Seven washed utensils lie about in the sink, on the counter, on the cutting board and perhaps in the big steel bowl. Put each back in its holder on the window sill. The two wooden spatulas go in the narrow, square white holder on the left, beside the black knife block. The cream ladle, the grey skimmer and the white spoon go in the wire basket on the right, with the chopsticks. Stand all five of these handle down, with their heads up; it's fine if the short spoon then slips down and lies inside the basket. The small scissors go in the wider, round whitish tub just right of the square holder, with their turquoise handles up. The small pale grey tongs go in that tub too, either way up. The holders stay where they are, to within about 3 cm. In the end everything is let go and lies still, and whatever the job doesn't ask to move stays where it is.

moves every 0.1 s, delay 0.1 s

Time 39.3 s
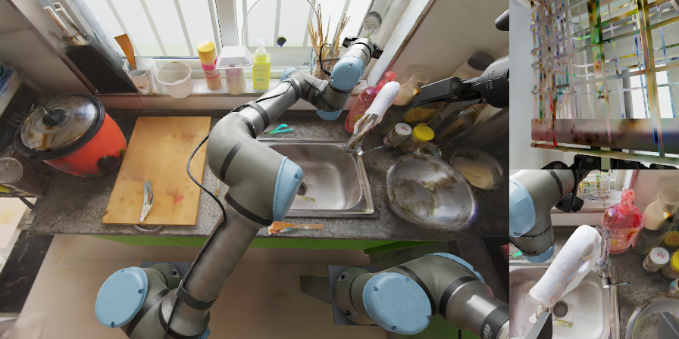C563 R593585332500586552600501498088 L597618437547527584413494550011

L499502500500500501530
L499502500500500501519
L500502500500500501506
hold
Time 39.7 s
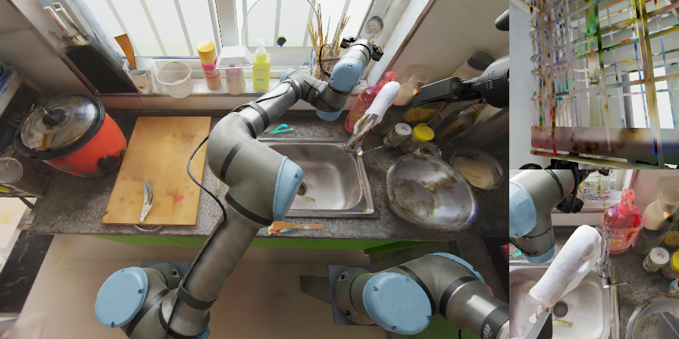C563 R593585332500586552600501498088 L597619437547527584414493550041

hold
hold
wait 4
L498499496
L496497492
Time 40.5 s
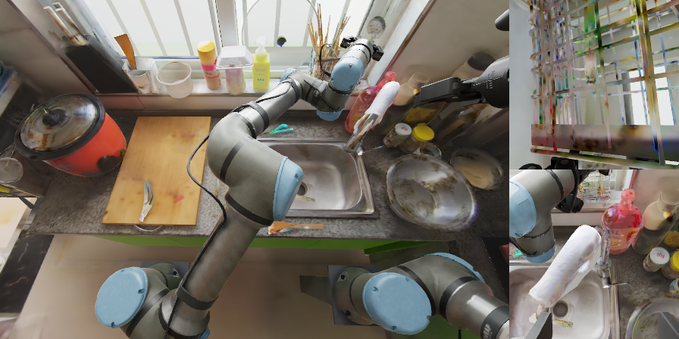C563 R593585332500586552600501498088 L597619436546527584414493550041

L494494490
L495490491
L496492494
L496493494
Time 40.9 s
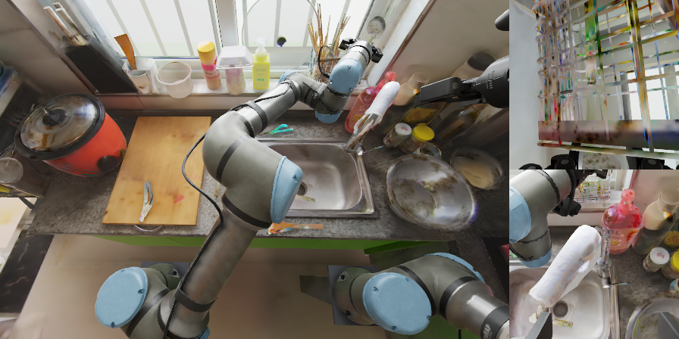C563 R593585332500586552600501498088 L595618434546527584414493550041

L496493494
L496493493
L497493494
L497493495
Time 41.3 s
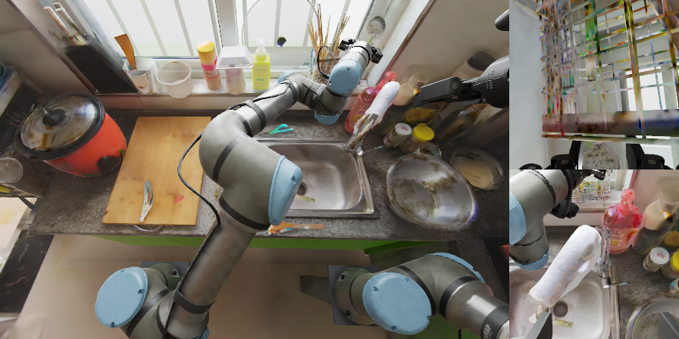C563 R593585332500586552600501498088 L594617432546527584414493550041

L497493496
L498493496
L498494496
L498494497
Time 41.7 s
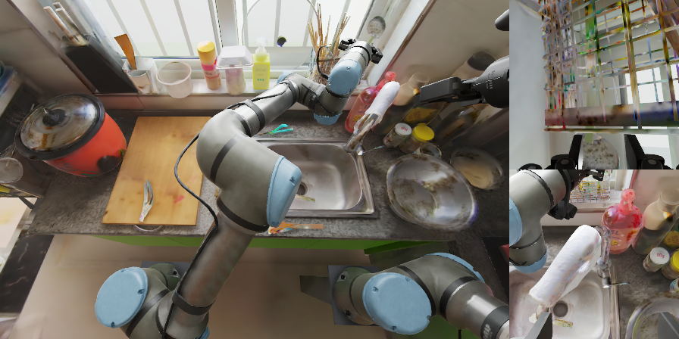C563 R593585332500586552600501498088 L593616430546527584414493550041

L498489497
L498484497
L498486497
L499492498
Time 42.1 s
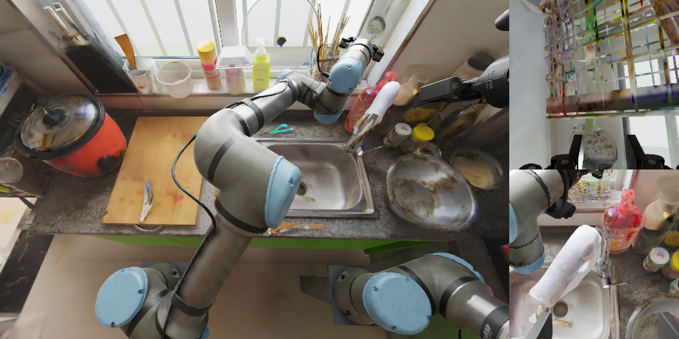C563 R593585332500586552600501498088 L593614429546527584414493550041

L499496499
L500496499
L500496499
L500496499
L499496500
L499498500
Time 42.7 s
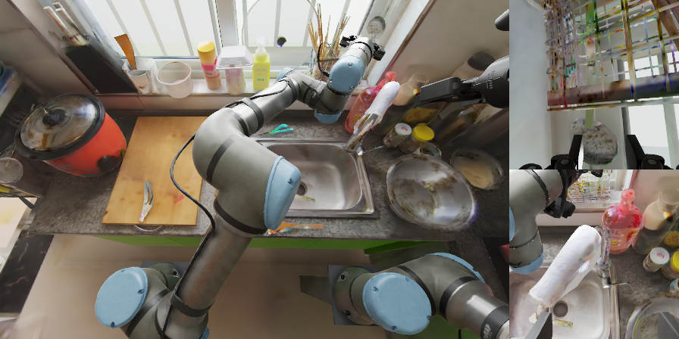C563 R593585332500586552600501498088 L593612429546527584414493550041

hold
hold
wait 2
L498501495497502502500
L493504479490508507500
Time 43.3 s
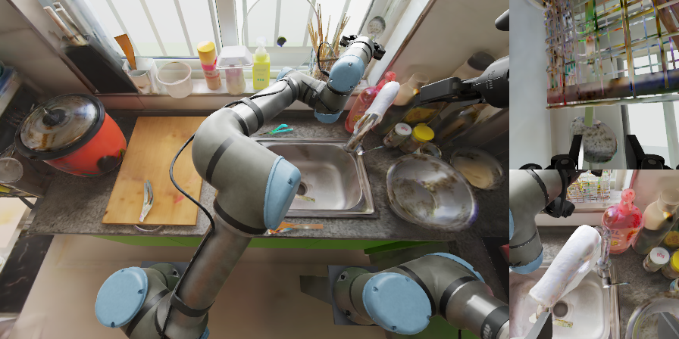C563 R593585332500586552600501498088 L592612429547527584414493550041

L484510455481515512500
L473514432475520514500
L469516423474519512500
L474512438481513508500
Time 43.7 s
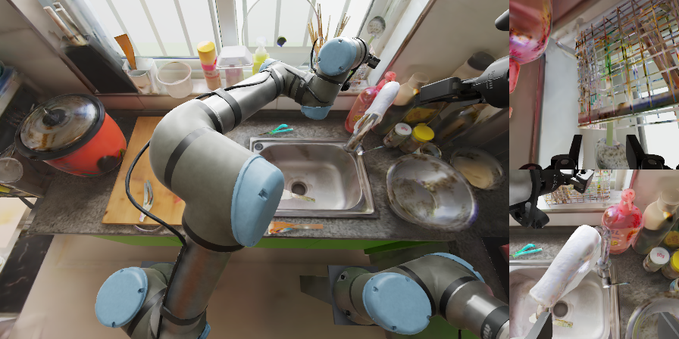C563 R593585332500586552600501498088 L586616411555552565425496566041

L487506469491506503500
L496502492
hold
L501502500
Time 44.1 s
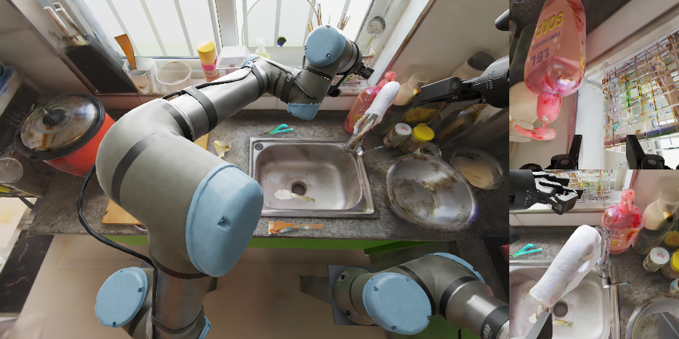C563 R593585332500586552600501498088 L581618400557562553431501573041

hold
hold
L500502500
L500502500
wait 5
L488507504498499502500
L455524514492495505500
L406547523484490510500
L359564520476485513500
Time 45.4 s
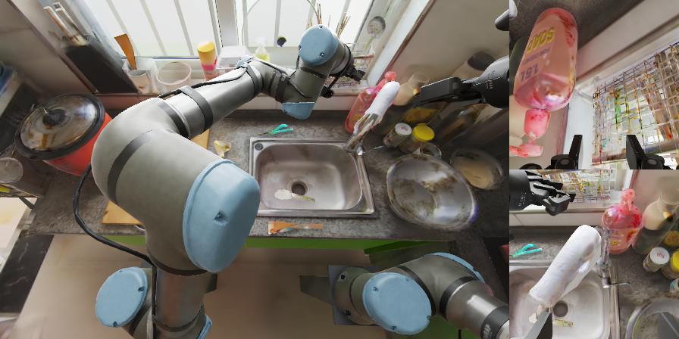C563 R593585332500586552600501498088 L571624403552568551429502570041

L398545510483489509500
L382550495479487508500
L361560473473484508500
L375552475476486506500
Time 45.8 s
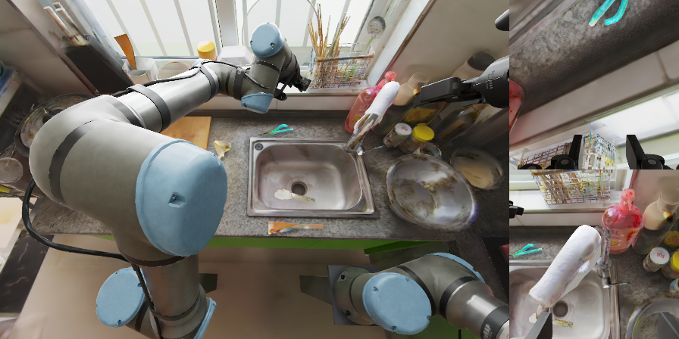C563 R593585332500586552600501498088 L527645405535586537417510556041

L386546455475485504500
L386547433471484501500
L400540439475485501500
L424530434478487498500
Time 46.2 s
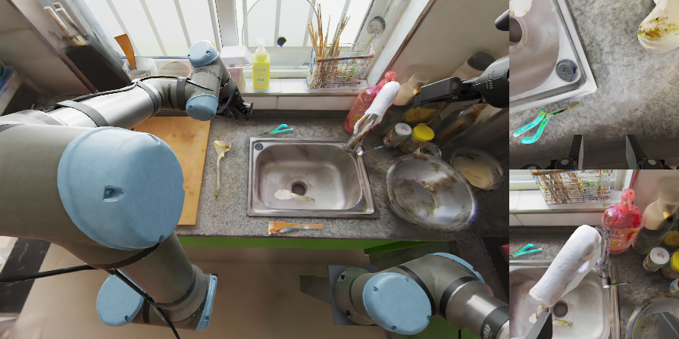C563 R593585332500586552600501498088 L481665386525596509407521532041

L436526429478487497500
L430528415475485496500
L463514446485491497500
L485505476494496498500
